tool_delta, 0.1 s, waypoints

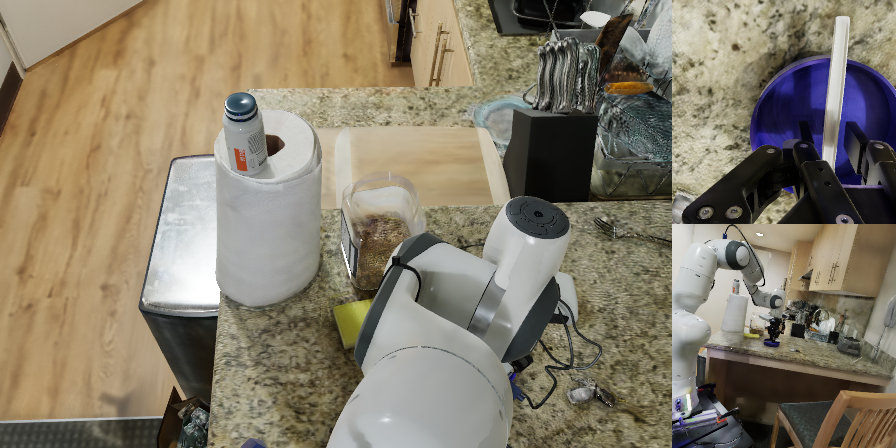R 228 873 413, 0 100 0, -61 0 79, 30. Camera 903, 1 80 61, 100 -1 0

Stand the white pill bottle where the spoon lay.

R499503494500500500499
